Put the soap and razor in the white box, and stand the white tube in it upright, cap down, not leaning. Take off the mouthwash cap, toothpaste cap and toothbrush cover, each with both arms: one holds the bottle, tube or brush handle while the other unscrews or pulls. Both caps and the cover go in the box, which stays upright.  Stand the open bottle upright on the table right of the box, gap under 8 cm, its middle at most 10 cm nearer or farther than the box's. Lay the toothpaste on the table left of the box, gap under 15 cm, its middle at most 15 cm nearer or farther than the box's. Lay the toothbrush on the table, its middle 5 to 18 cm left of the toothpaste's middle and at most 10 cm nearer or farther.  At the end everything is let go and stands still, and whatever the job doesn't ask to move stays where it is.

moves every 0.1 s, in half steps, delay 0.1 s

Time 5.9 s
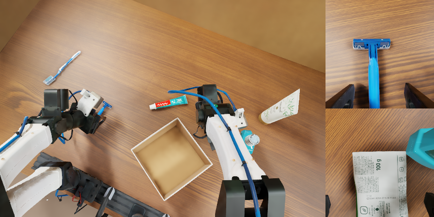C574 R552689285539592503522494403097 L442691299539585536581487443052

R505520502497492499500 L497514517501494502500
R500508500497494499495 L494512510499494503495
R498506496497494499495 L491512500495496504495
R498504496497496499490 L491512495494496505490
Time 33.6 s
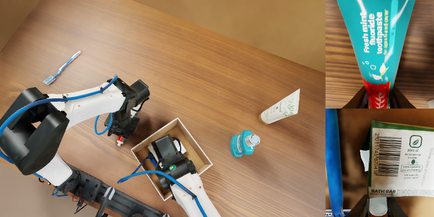C574 R508691252498600509578496562017 L465693280488595472594502466021

L496504502
L496504502
R500500500499500498514 L496504502501500502521
R500500500499500498512 L496502502501500502521
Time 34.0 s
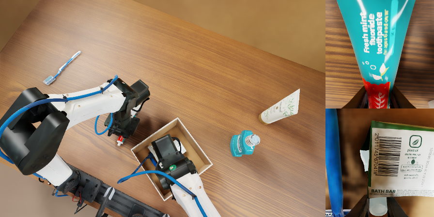C574 R508691252498600509578496562020 L464693280488595472594502466025

R496468511504500500507 L507472510504500498512
R492438520508500503500 L522446518505498491500
R490392520511500504500 L515406540504498480500
R487352524516500506500 L507374561505500469500
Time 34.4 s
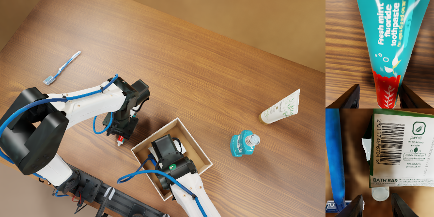C574 R509688250500600506578497562029 L462690280483595472593506464041

R468336549539506512500 L476366587510508453500
R454338569558512519500 L450374602517518443500
R439364581566524526511 L427400611521526447500
R434386588569534531511 L424422617526532452500
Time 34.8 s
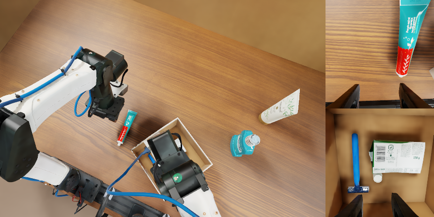C574 R504666257493597523581492558032 L454673293499597475593492465041

R432436593562542528514 L415446623529534464500
R435478591554546525509 L408462627532532474500
R446500577545546520509 L397478621531528485505
R460512564539546517505 L389482619531524491505
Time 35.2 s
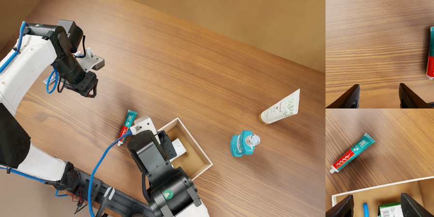C574 R489655274481578560591491540049 L437667313511599487588484455042

R470500548537542513500 L377484613534522497500
R478490537535538512500 L368488608534520501500
R493484528526530512500 L367498596534518501500
R503476525520526510500 L367504591535518499500
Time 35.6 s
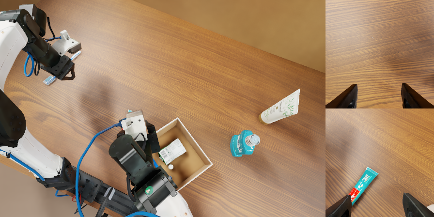C574 R481655283485562577597496522053 L416668330511599501585491447046

R508480516513518505500 L395534571531518491500
R506488508507512501500 L426560558530518483500
R504494503504506500500 L471568541522518481500
R500494500504504498500 L501570524513514480500
